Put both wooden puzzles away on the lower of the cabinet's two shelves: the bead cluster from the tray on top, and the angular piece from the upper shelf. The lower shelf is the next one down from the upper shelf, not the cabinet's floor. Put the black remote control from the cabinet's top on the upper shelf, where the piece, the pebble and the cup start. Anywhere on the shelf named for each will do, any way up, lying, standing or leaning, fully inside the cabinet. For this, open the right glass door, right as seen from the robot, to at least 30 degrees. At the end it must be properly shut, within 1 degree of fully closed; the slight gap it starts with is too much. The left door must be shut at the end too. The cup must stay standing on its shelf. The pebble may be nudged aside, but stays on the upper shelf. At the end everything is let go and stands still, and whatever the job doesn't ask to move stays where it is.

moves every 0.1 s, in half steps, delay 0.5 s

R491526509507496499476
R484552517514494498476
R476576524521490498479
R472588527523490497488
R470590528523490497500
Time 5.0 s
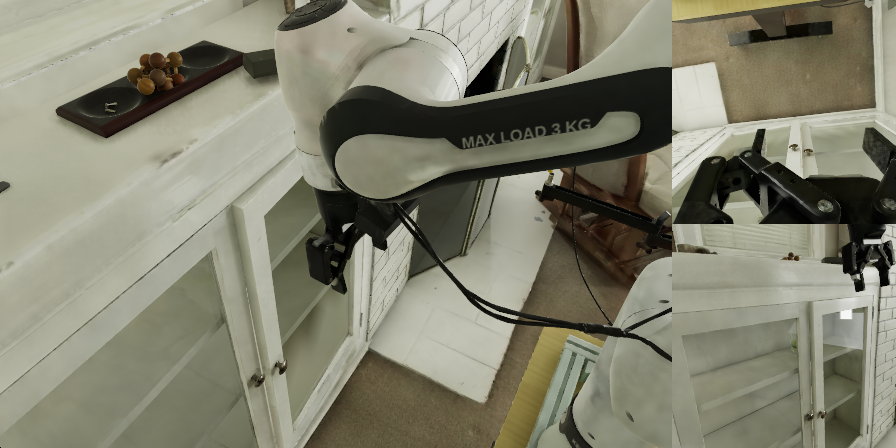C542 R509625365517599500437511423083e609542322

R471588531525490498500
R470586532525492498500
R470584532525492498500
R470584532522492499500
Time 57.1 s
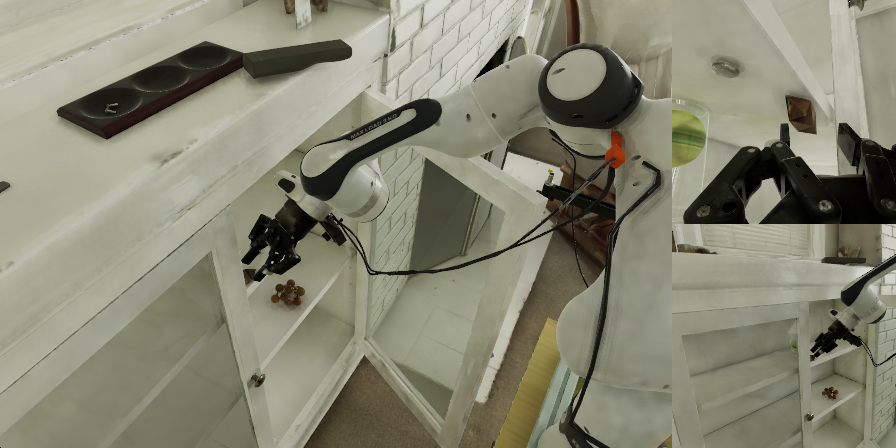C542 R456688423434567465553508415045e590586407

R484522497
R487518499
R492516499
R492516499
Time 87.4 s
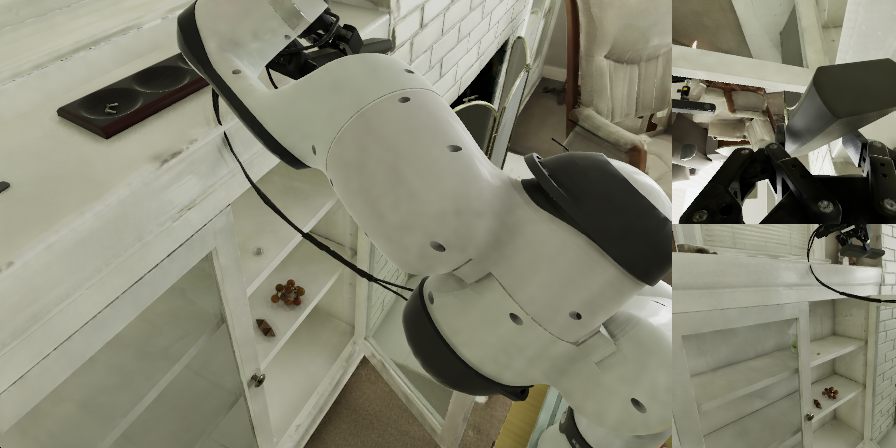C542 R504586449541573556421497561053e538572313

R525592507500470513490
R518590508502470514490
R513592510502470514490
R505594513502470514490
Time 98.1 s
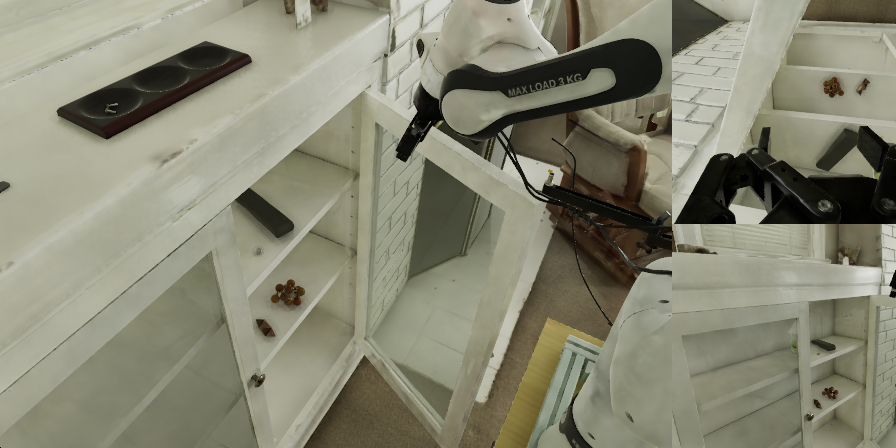C542 R538629450482592535448521417076e617543335

R569476518485474509500
R545480516490480508500
R543484517491480509500
R545490518491480509500
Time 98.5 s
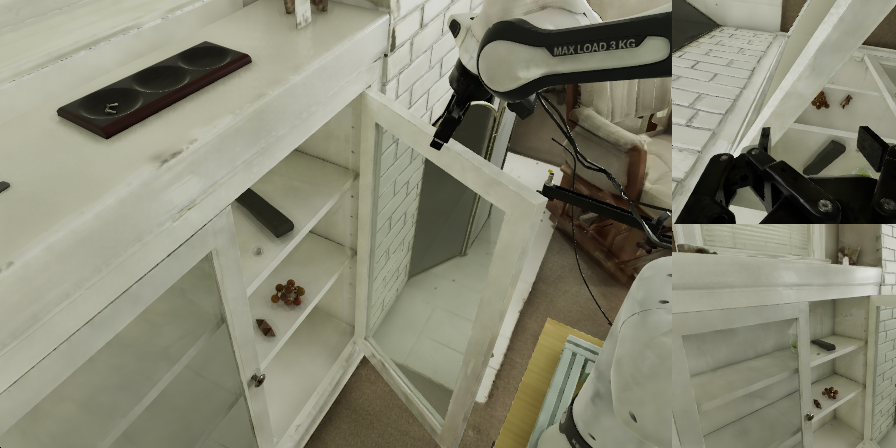C542 R551623449479594526459516410076e626545332

R555500519491478509500
R563508522491478509500
R556522521493480510500
R550532521495482511500
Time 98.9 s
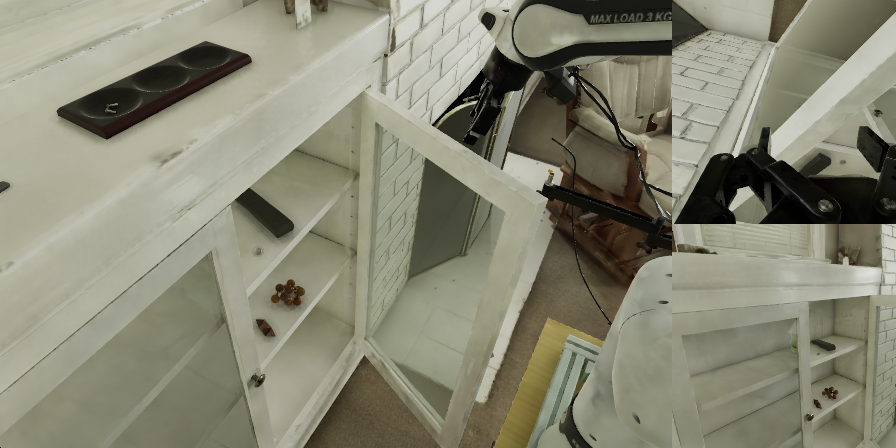C542 R564623450477596517468509406076e631547332

R527548517496484509500
R512560512498486510500
R477556498499490508500
R450550490501496507500
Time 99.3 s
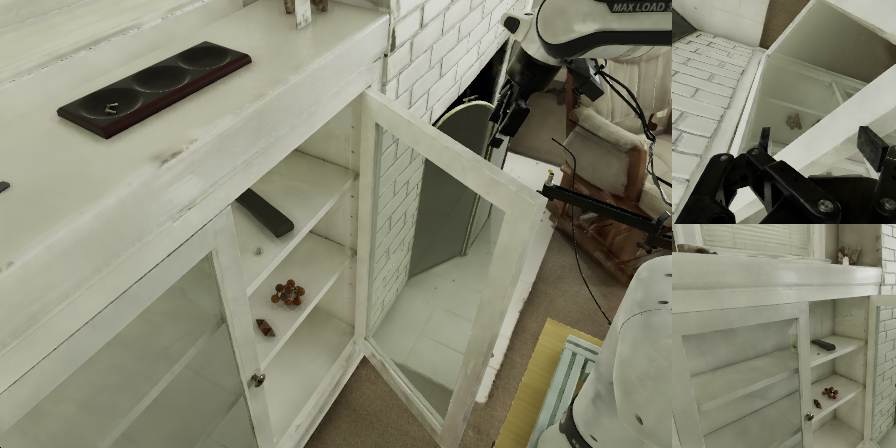C542 R575626450475596510477504403076e634549333

R434530481505502509500
R428512474507506510500
R422498464508512512500
R421488457509516515500
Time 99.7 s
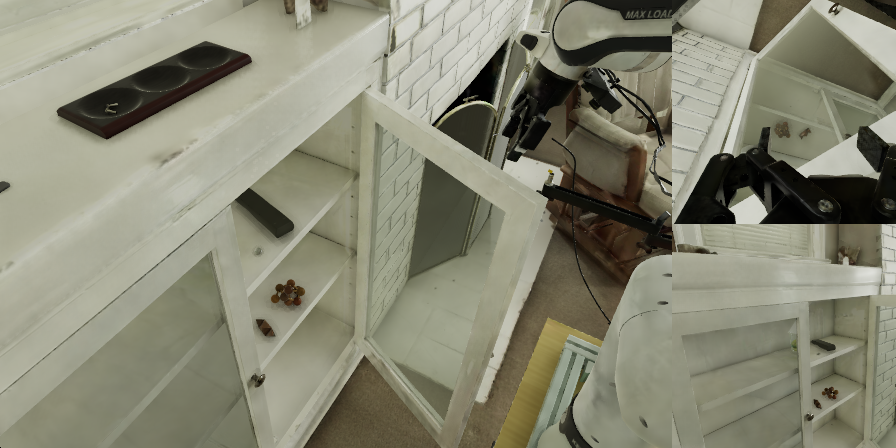C542 R582634449473596504485499401076e636550334

R431486464508516517500
R425488462507516519500
R423486463507516519500
R417486460507516519500
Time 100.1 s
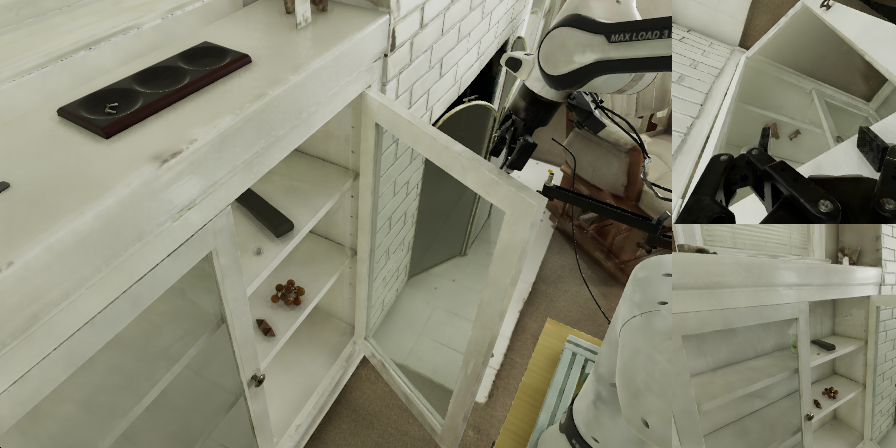C542 R575640444472596502487498401076e637550334

R408486460507518519500
R404488461506518520500
R404488465504518520500
R402488469505518518500
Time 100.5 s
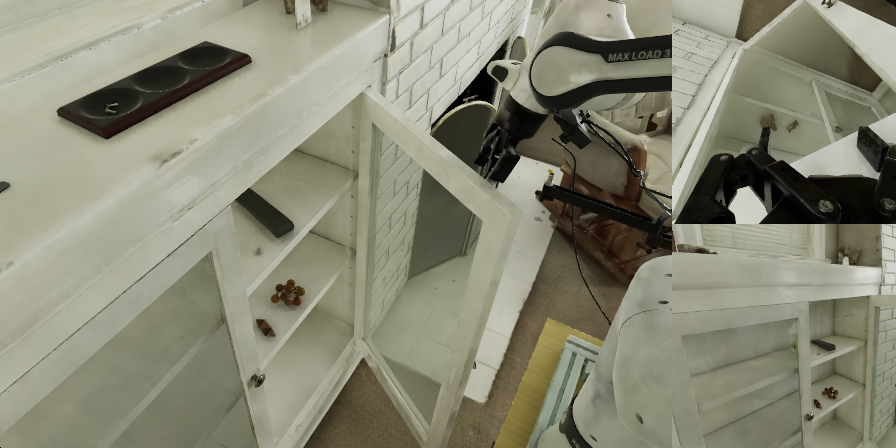C542 R566640436470595504483499401075e638551329

R400486474505518518500
R398486478505518518500
R393488480504516520500
R389488483502516519500
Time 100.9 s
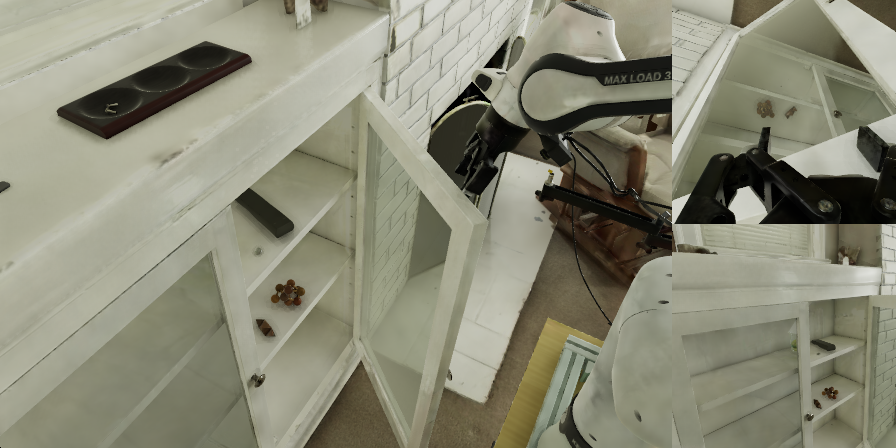C542 R554640428466594508478500402075e640552326

R389490487503516517500
R386492494504516515500
R384494500502516514500
R386494505502516514500
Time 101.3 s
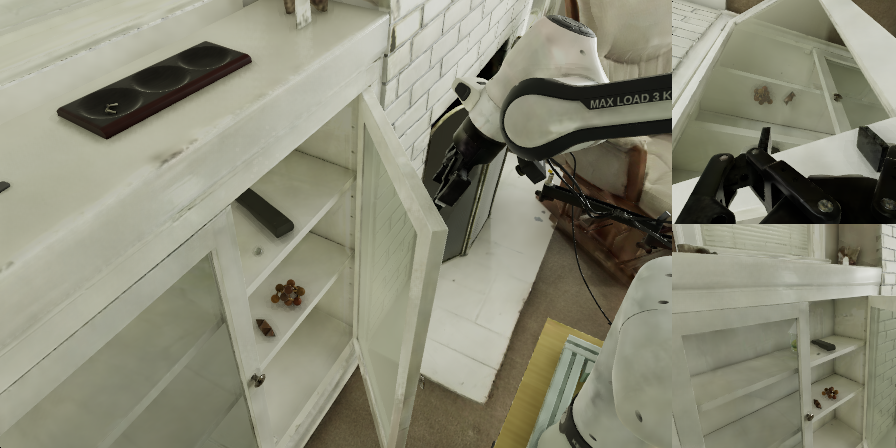C542 R542640423462592512472501404075e639552325

R383496511502516514500
R382494517503518512500
R383492521503518512500
R379490529503516512500
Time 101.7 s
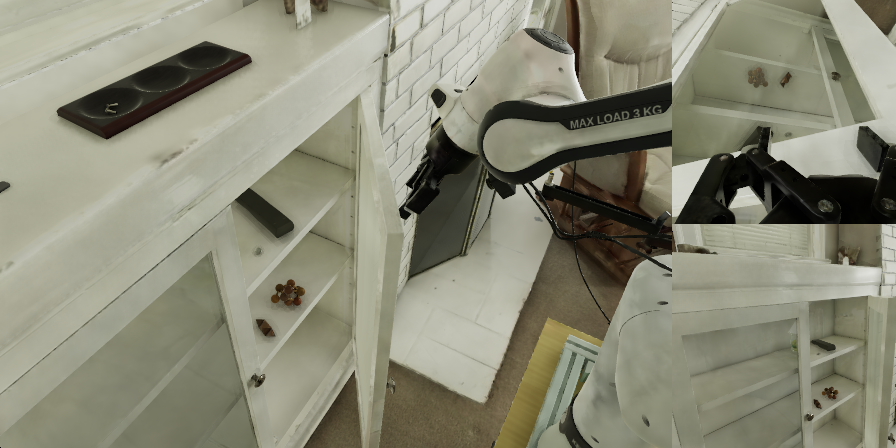C542 R528639418457589516468502405075e636550328

R375490533503516512500
R376490536504516511500
R374490541506516511500
R372492545506516511500
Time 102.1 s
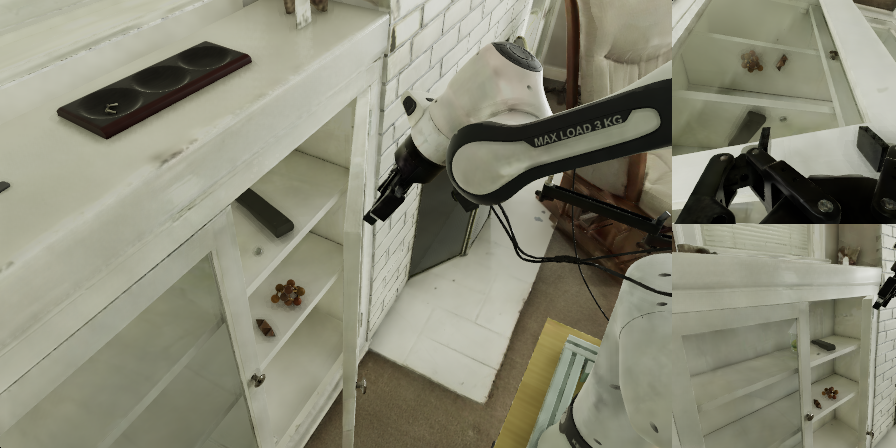C542 R515640416454587519463501407075e628546333

R376492547506516511500
R404494542504514511500
R413492542504512511500
R422492541504512511500
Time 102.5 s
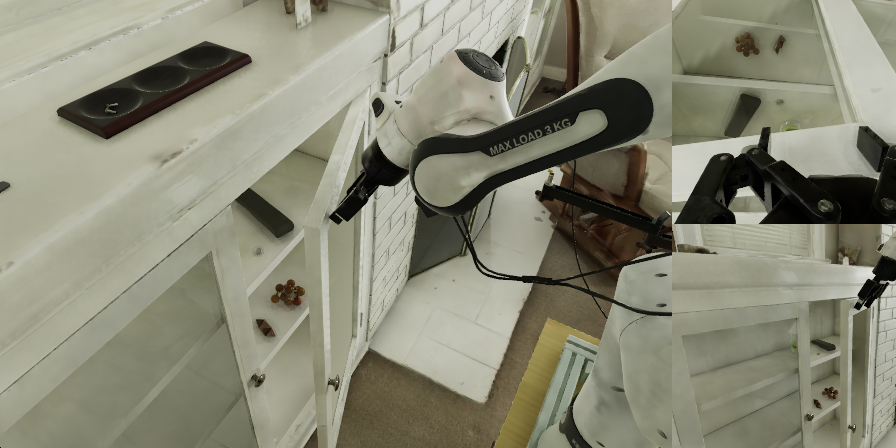C542 R501639416452585523458501409075e617543338

R425488540504512511500
R430488538505512509500
R435488536505510509500
R441490533503510508500
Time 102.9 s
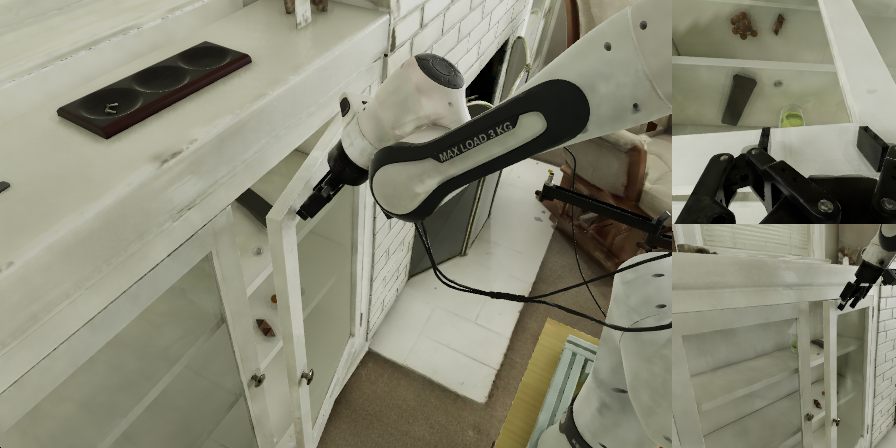C542 R488640419451583526454501411075e604541342

R447490531503508508500
R450488528503508508500
R451488526505508509500
R453488527504508511500
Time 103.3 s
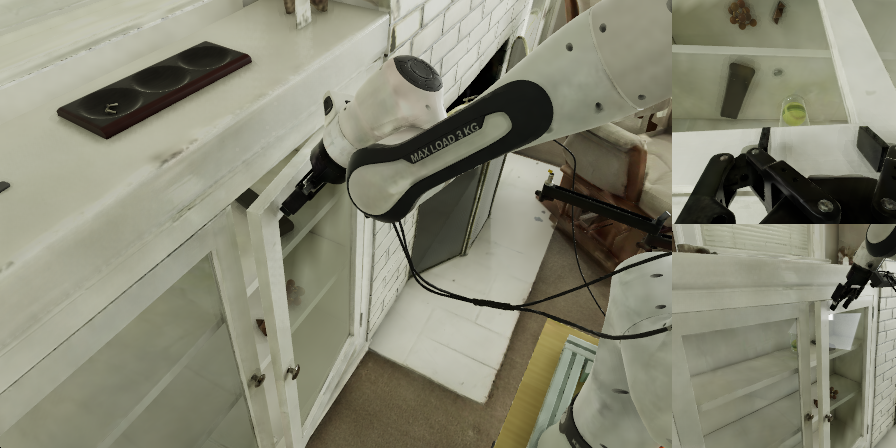C542 R482640422450582528452501412075e597541344

R455488526504508511500
R461488522503506508500
R468488523504506506500
R471488520504506506500
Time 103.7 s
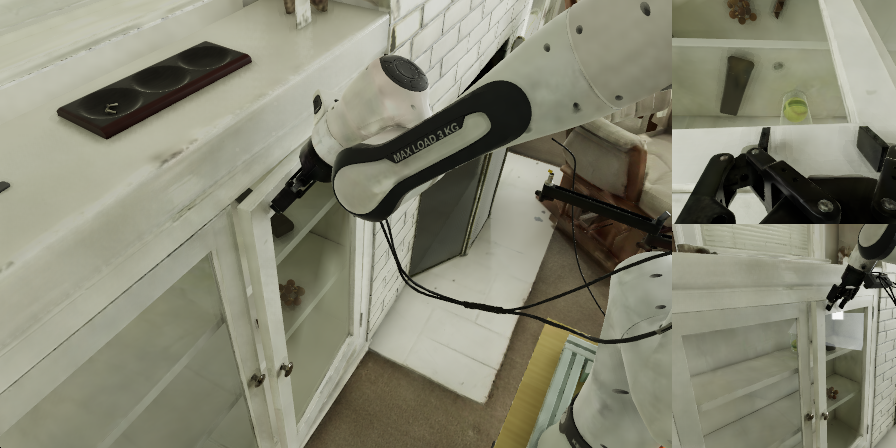C542 R478640423450582529451501413075e593541345

R474488519503506508500
R474488519504504506500
R477490516502504505500
R483494512
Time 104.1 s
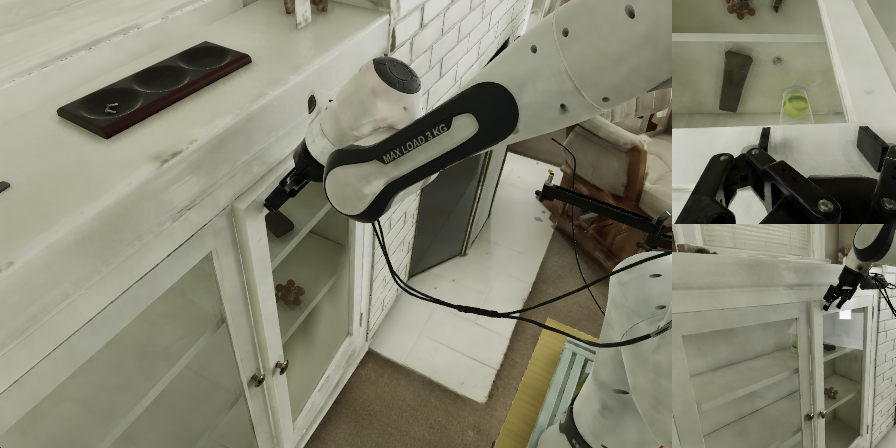C542 R475640424450581530450501414075e590542345

R491498509
R498500504
hold
R503500497
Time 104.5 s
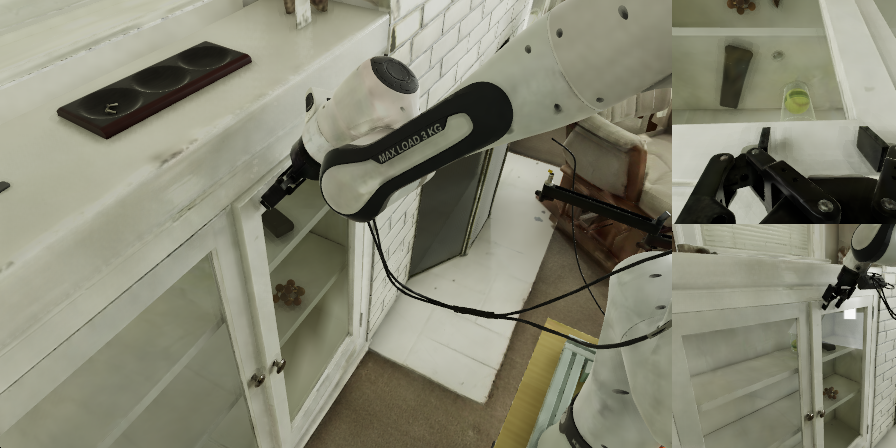C542 R473639425449580531449501414075e589542345

R503498497
R503498497
R503498497
R503498497
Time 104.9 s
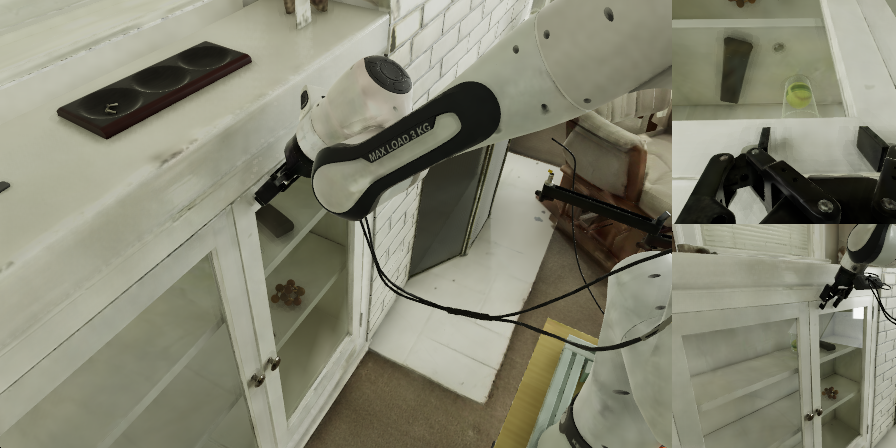C542 R471639427448579532448500415075e587542346

R503498497
R504498495
R504498495
R534476478492500488500
R565452459487500476500
R594428444480500467500
R613408439477500463500
R590426457486502474500
R559452476492502483500
R533486491499502488500
R518508499502502490500
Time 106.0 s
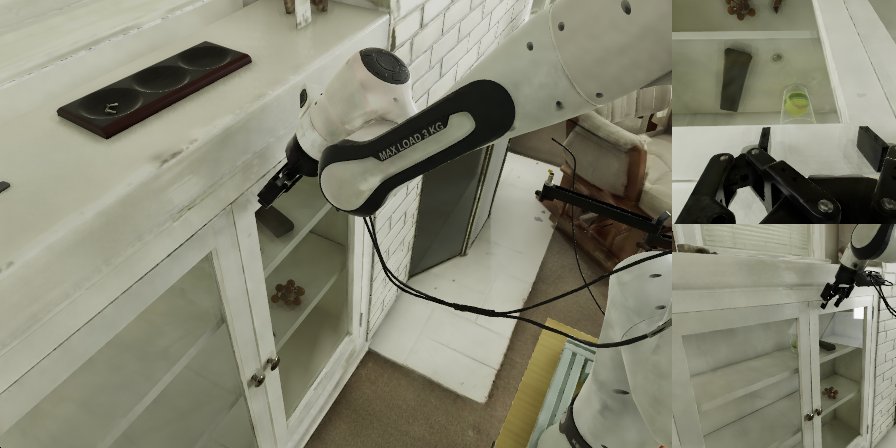C542 R475637424453584529448500415075e591542345

R514514504502502490500
R513512506501504492500
R510510507502502495500
R506506507
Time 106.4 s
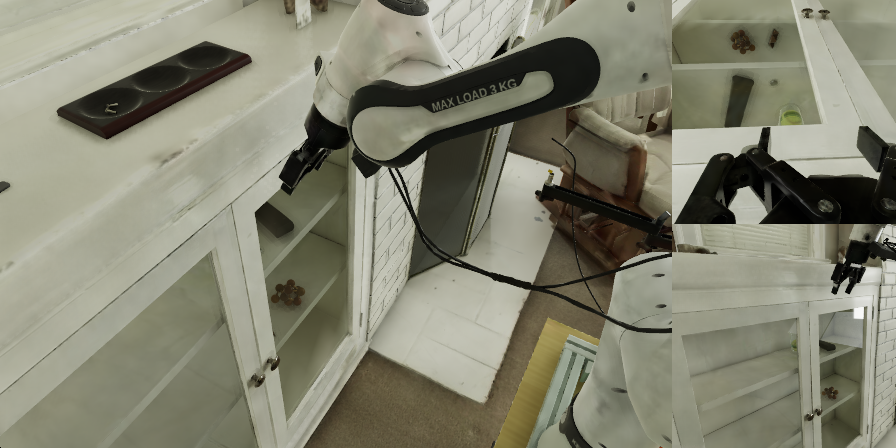C542 R485625417462590520448497414075e605541340

R503502503
hold
hold
hold
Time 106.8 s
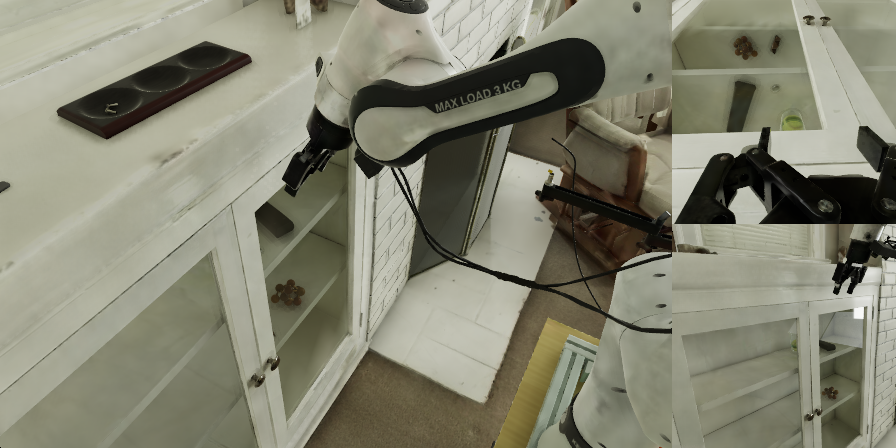C542 R487626417464591521448499415075e606541340

hold
hold
hold
hold
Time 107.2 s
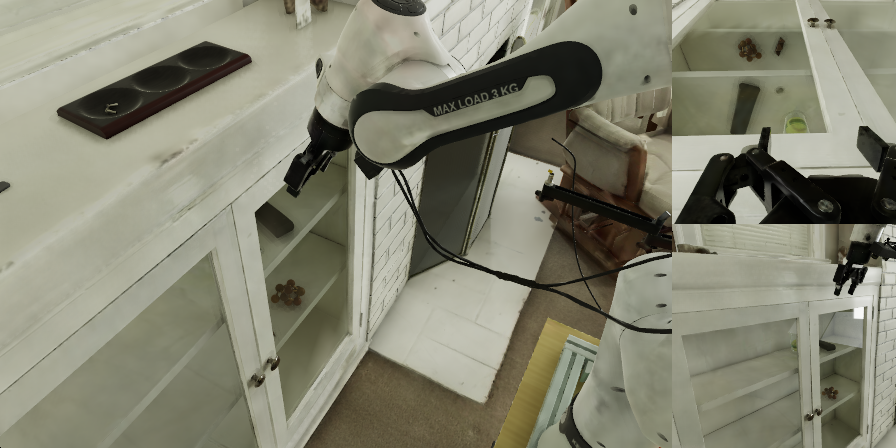C542 R487627417466591522448500415075e605541340

hold
hold
hold
hold
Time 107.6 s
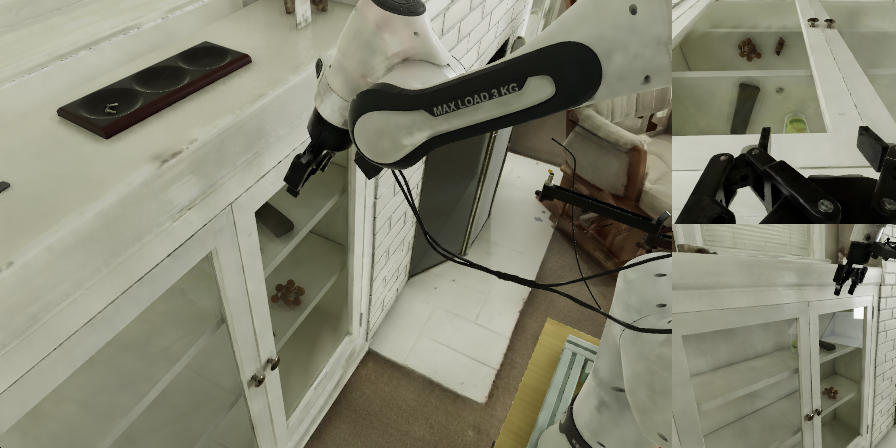C542 R487627417466591522448500415075e605541340

hold
hold
hold
hold
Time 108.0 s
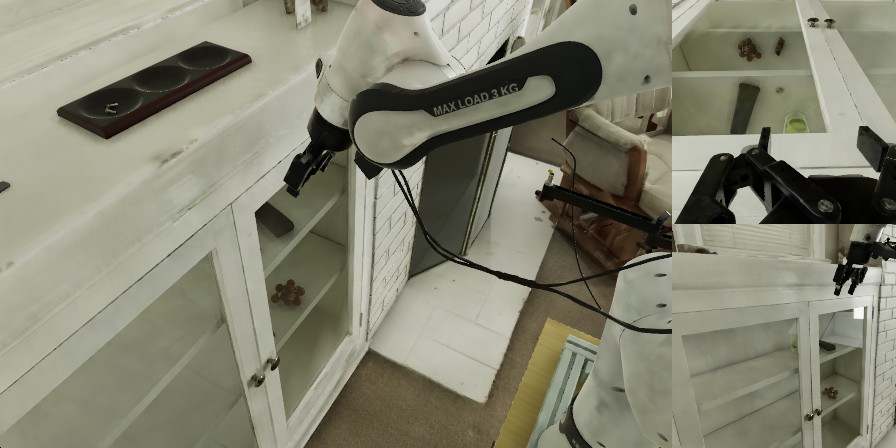C542 R487627417466591522448500415075e605541340

done
